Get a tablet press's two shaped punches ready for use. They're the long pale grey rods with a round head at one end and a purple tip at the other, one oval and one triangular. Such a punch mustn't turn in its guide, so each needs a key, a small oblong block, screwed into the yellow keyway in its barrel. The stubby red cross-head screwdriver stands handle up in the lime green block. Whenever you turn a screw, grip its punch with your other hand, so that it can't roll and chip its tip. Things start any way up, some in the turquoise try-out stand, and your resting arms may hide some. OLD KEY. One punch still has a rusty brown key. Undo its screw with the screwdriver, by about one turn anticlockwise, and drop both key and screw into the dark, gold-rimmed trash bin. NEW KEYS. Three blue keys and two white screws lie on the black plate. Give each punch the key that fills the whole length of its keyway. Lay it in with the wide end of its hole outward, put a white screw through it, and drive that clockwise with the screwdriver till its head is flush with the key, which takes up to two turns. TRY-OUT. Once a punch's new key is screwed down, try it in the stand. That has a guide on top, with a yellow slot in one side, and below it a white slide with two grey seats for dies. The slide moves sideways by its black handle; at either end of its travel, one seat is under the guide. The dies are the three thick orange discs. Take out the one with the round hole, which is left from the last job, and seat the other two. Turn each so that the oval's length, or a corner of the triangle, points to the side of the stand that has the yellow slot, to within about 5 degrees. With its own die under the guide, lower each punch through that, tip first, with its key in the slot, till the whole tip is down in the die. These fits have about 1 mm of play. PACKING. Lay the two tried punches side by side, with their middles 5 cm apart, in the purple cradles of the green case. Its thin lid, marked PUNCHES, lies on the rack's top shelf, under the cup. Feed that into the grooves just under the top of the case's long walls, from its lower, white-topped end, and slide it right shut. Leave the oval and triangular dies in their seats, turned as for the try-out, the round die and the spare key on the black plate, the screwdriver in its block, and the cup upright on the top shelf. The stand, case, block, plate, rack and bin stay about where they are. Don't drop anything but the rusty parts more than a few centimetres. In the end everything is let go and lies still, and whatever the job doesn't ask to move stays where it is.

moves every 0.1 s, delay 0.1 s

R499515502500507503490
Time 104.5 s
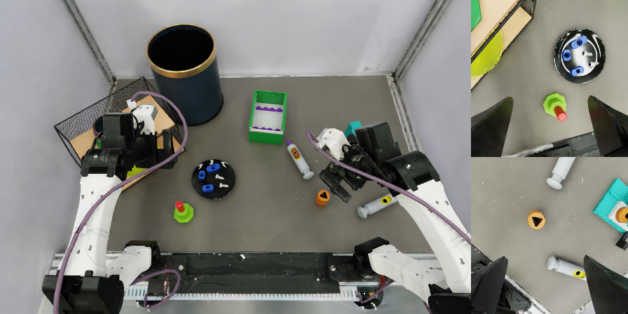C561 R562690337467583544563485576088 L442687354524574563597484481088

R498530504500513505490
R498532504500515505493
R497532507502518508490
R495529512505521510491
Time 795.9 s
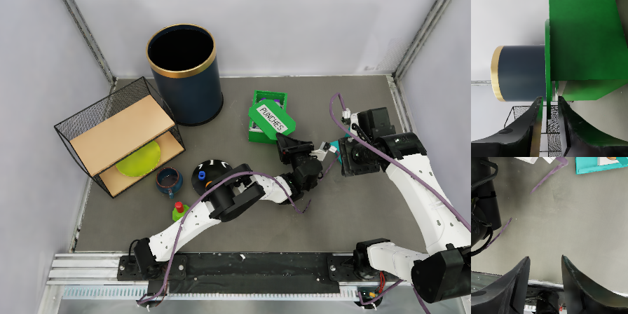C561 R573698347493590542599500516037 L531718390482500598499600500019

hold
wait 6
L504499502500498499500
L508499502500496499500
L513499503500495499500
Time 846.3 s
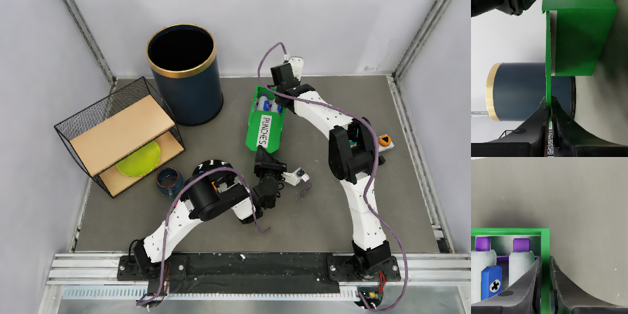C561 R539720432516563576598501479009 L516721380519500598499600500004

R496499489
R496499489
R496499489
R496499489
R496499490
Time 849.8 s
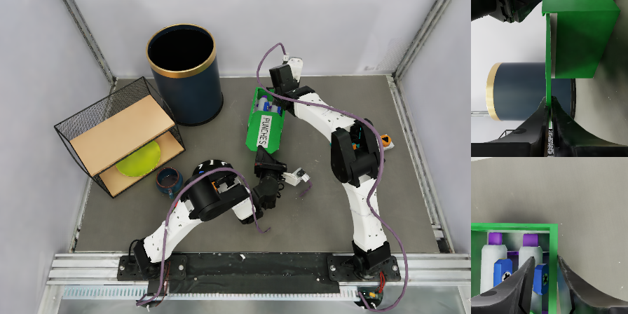C561 R536718429513562577598503481026 L516721380519500598499600500004

R504507498498501498500
R503502498
R503497498
R503497498
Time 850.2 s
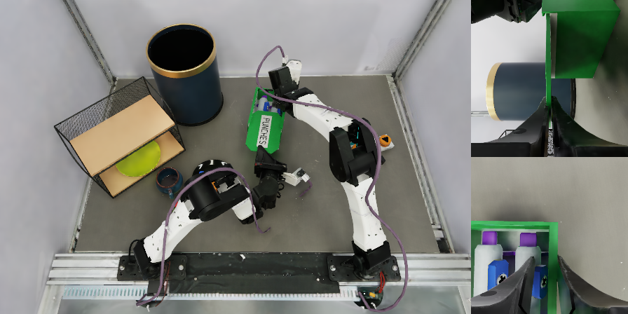C561 R537721429514563576598502480026 L516721380519500598499600500004

R503497498
R502497498
R501497498
R500497499
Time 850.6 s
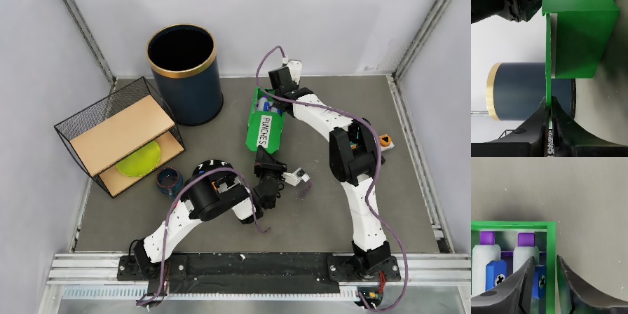C561 R537721429515564576598501480026 L516721380519500598499600500004

R500497500
R500496500
R500496500
R500488500
R500480500
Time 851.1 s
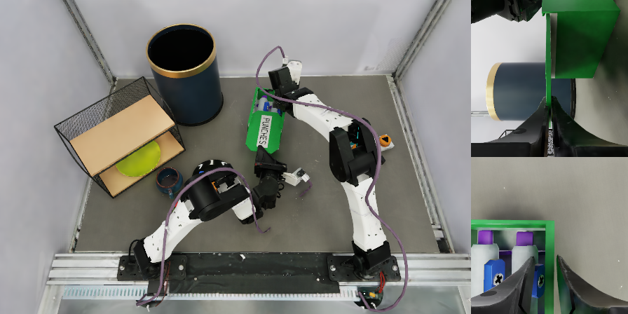C561 R537721429515564575598501480026 L516721380519500598499600500004

R500472500
R499464502
R505457494501500501500
R512454484499500500500
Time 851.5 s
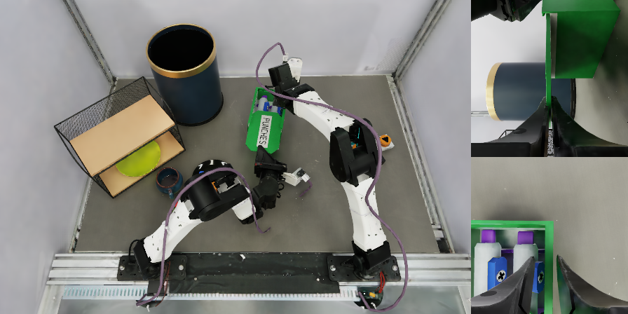C561 R537716429515565575598500480026 L516721380519500598499600500004

R512463484
R516472477498501500500
R522486471495501499500
R529498462492502498500
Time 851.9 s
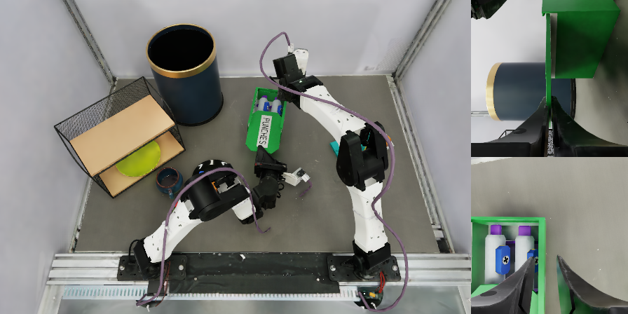C561 R541705423516565575598500479026 L516721380519500598499600500004

R524503469493501499500
R523501469493501500500 L500499502
R522500468494501501500 L499499505500501500496
R525502461492501500500 L499499507
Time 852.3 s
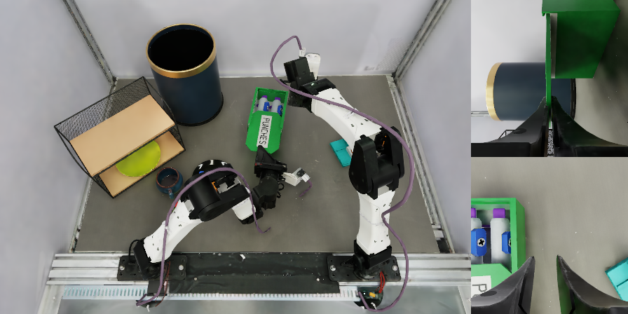C561 R550704414520569570597496476026 L516721380519500598499600500004

R518502469493500501500 L500499506
R518500470494500502500 L500499508500502500496
R518502468493500502500 L501499510
R524507459491500502500 L501498513
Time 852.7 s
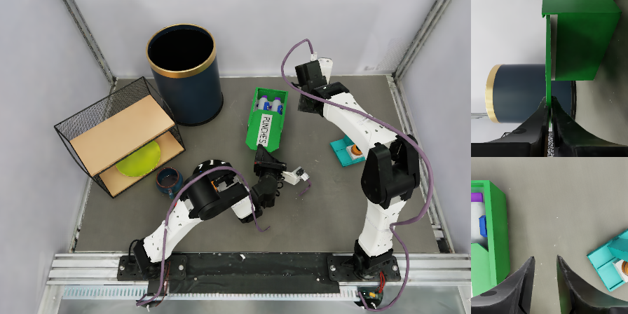C561 R557702405521571567597495475026 L516721381520500598499600501004

R518505468492500502500 L501498511
R518503468493500502500 L502499511
R518504467492500502500 L503499512
R523508459490500502500 L503499515
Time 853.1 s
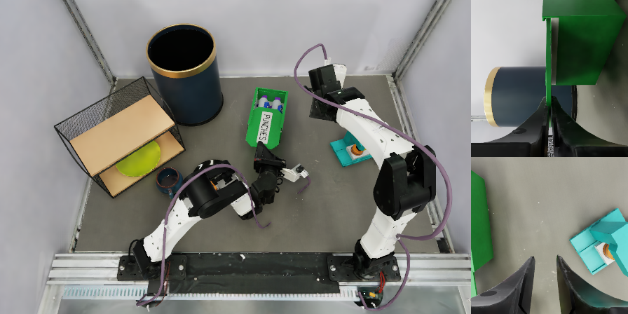C561 R564700397523574563596494472026 L516720384520500598500600500004

R516507466491499502500 L503500513
R519505467492499503500 L503500513
R518506465492499503500 L503500514
R523509458490499503500 L504500516
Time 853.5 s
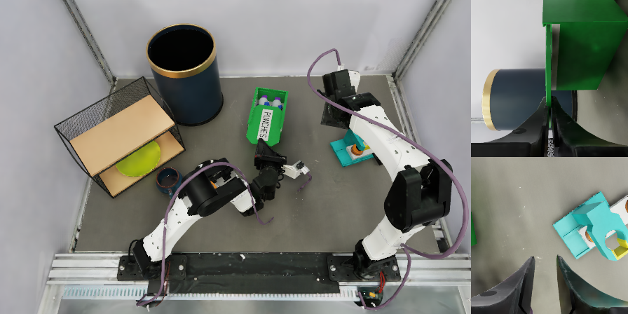C561 R572699386523578559595494470026 L517720387520501598500600499004

R516508466491499503500 L503500514
R517507467492499503500 L503500514
R516508465491499504500 L503500515
R521511458490499504500 L504500517
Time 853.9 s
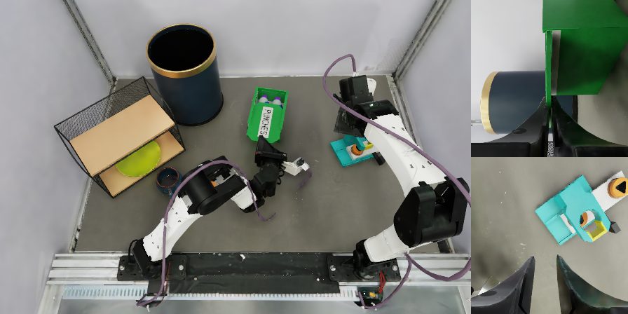C561 R578698378523580556595494469026 L517720389520502598499600498004

R515509466491498504500 L504500515
R516508466492498504500 L503500511
R515509465491498505500 L502500507
R519512459489498505500 L502500506
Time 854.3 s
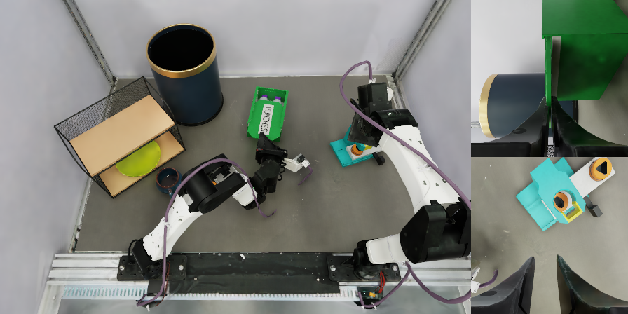C561 R586696369523582553594495467026 L518720392520502598499600498004

R514510467491498505500 L501500506
R514509467491498505500 L502500506
R513510465491497506500 L501500505
R516511461490497506500 L501500502
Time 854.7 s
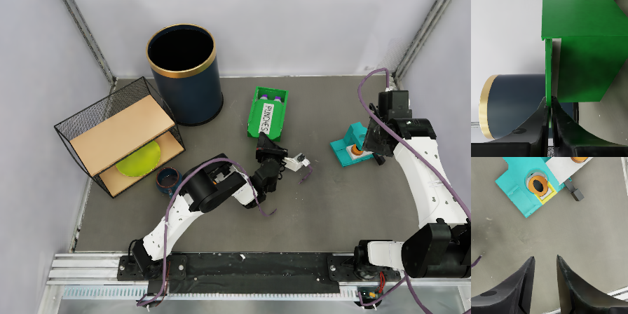C561 R593695360522584549594496465026 L518720393520501598499600499004

R513510466491498506500
R508509471492497506500
R503512476493496506500
R503513477493496506500
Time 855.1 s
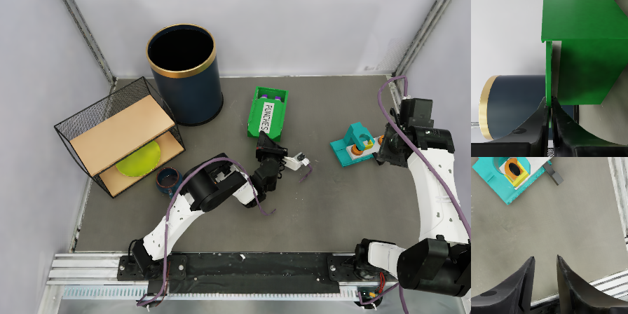C561 R600694352521586546593497463026 L518720394521500598500600500004

R503512479493497506500
R501510483494496506500
R499511487494496506500
R497511488495496506500
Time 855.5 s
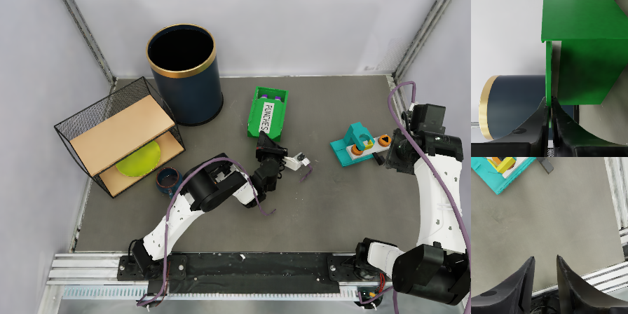C561 R603694346521587544593497463026 L518720394521500598500600500004

R497510489495497506500
R497510489496497506500
R498510489496497506500
R496510492496497505500
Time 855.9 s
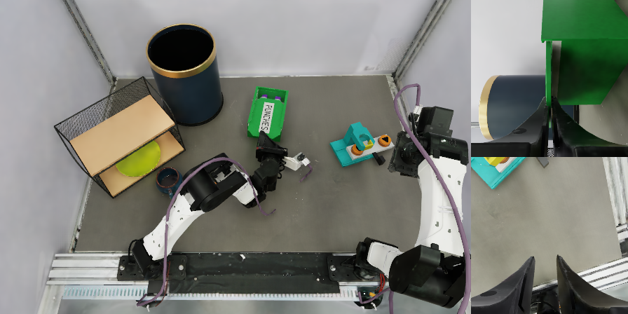C561 R605693344520588543593497463026 L518720394521500598500600500004

R494511495496497505500
R492512497496497505500
R492511498496498505500
R492511498496498505500
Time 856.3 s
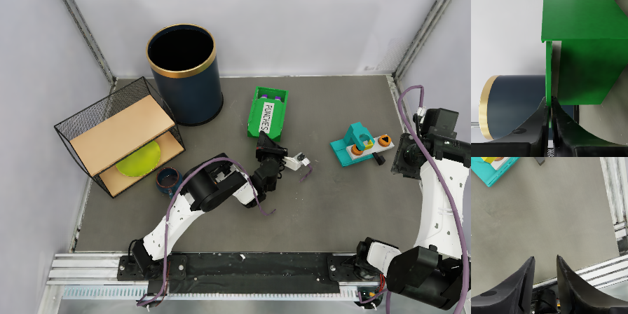C561 R606693343520588543593497463026 L518720394521500598500600500004

R492511498496498505500
R493511498497498505500
R495509499497498504500
R497505500
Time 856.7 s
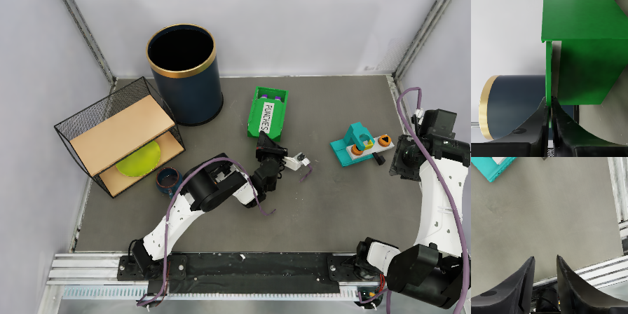C561 R604696342516590541593500464026 L518720394521500598500600500004

hold
hold
R501498500
R501498500
